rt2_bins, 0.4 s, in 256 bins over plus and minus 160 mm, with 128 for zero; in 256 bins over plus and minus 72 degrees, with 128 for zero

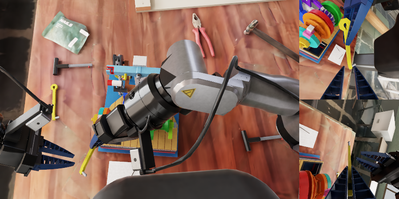R 252 109 222, -26 69 -67, -23 63 74, 7. L 223 173 210, -20 -77 -61, -82 -21 53, 20. Camera 134 -7 775, 37 -3 -93, -7 -100 0

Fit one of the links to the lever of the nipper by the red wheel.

0 118 124 125 140 98 155 255 122 121 117 126 123 116 203
